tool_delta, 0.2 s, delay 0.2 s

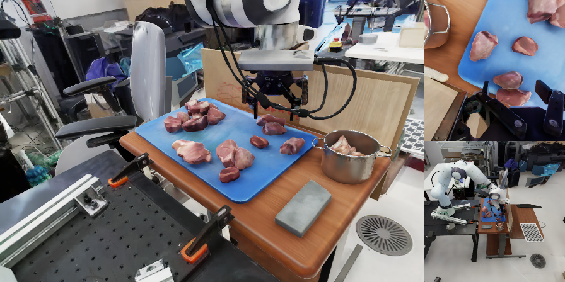R 118 302 552, -2 100 -2, -95 -1 30, 81. Camera 358, -6 54 84, 99 11 0

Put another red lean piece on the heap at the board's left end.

R496497526501497500501
